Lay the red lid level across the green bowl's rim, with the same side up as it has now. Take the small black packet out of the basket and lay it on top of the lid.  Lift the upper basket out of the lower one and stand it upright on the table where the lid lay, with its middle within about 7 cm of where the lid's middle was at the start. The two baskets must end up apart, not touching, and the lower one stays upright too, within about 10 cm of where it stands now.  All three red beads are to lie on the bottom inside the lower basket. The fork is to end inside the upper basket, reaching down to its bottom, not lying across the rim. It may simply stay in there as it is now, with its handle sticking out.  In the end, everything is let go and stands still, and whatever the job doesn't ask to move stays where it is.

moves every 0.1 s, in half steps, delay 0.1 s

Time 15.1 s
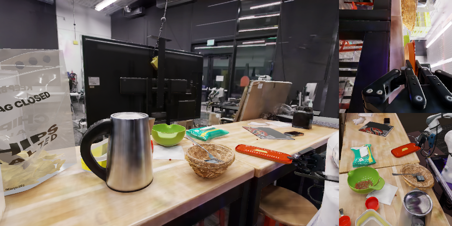C509 R631577428401499514501400500012e686506322

R501502498501502498489
hold
hold
hold
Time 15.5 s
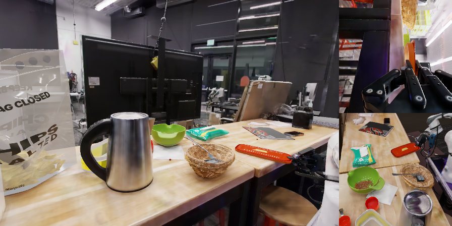C509 R631578428401499516501400499012e685506321

hold
R501490498
R501478498
R501446498
R500416496
R499396491
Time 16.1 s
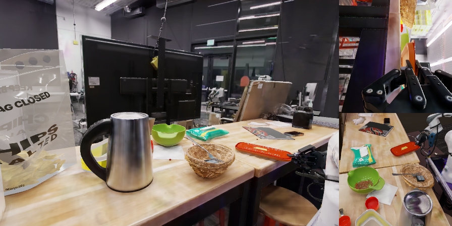C509 R631572429401500517500400497012e683503320

R499386487495498502490
R498408484493496501490
R498430484492496503490
R498458484494496504490
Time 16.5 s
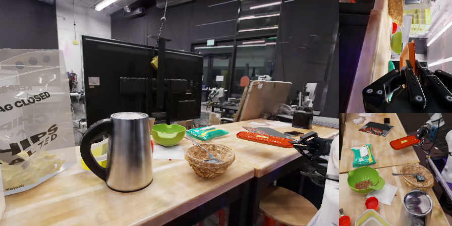C509 R631558429402502517498400497012e678497316

R497474486495496507490
R498482488495496507490
R500484489495496507490
R500484489495496507490
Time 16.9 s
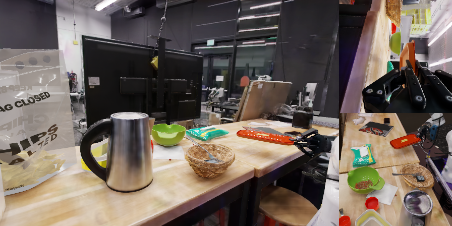C509 R631557429402502517498400498012e676495315

R502484490495496507490
R503486493498496506490
R504490495
R504492500
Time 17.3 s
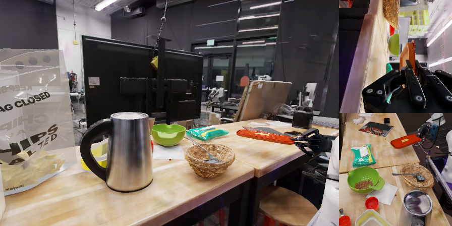C509 R630556427401500516500400500012e676495315

R506494502
R505496504
R503498503
R501498503
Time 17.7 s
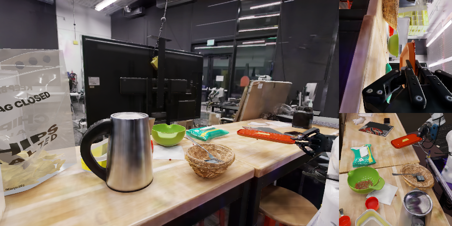C509 R631555427401500515500400500012e676495315

hold
hold
hold
hold
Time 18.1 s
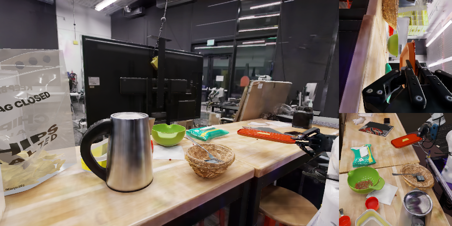C509 R631555427401499515501400500012e676496315

hold
hold
hold
hold
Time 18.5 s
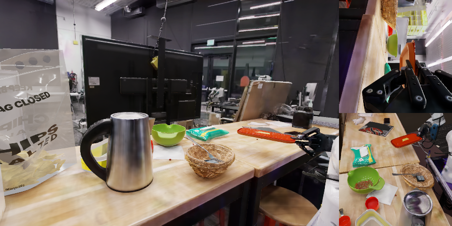C509 R631555428401499515501400500012e677496315

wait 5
R488498502
R476492505
R450480511
R425472518498498499490
R415468520
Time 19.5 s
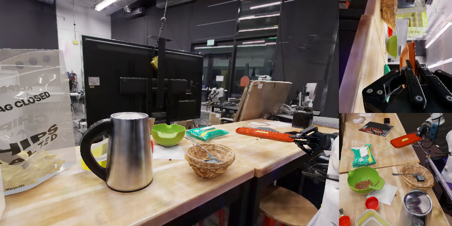C509 R627552428401499513501400499012e676495315

R407472524498500499490
R404476522
R400478525498500499490
R419486517
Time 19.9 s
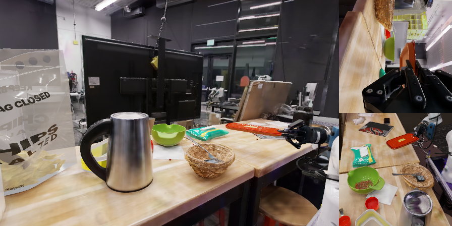C509 R614547432401500510500400499012e676494317

R418490519
R414494522497502501490
R404494522
R419496517499500502490
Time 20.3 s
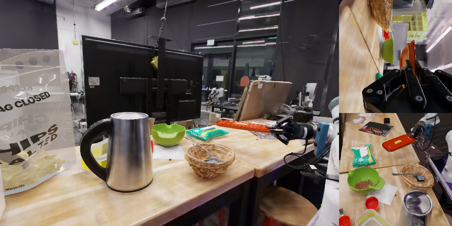C509 R603545435400500509500400500012e677493321

R414498518
R413502520499500502490
R404502522
R417504517
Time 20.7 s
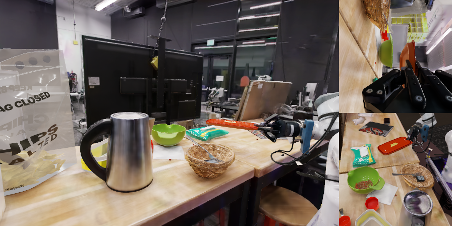C509 R591544438400500506500400501012e679493327

R415506516502502501490
R412508517504502500490
R405508518504500500490
R420510514
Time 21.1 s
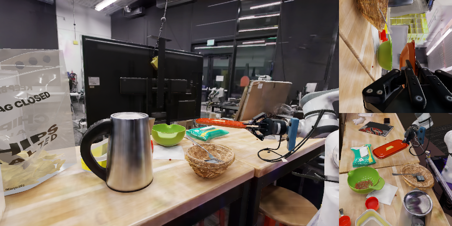C509 R579543441400500504500400502012e681493335

R418510515
R417510517504502500490
R409508520504502500490
R424508515
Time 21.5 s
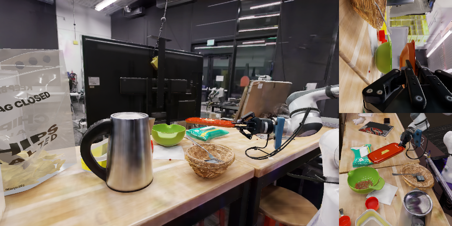C509 R566544443400499502501400502012e683494345

R421508516504500500490
R421508523
R413508526504500500490
R428510521e489504578
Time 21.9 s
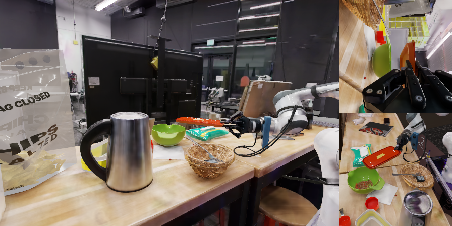C509 R554543445400499500501400502011e683496357

R425512522
R424514526505502498490
R417516527505502498490
R431516523
